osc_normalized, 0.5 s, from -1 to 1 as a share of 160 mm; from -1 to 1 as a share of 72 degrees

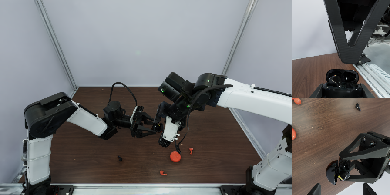R 184 -61 224, 25 40 -88, 17 88 44, 58. L 200 -33 179, -30 -95 5, -95 29 -5, 50. Camera -173 -3 655, 77 1 -64, 0 -100 -1

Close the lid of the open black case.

[0.065, 0.105, -0.190, 0.013, 0.010, -0.012, -0.22, 0.001, -0.001, -0.002, 0.002, 0.003, -0.001, 0.19]
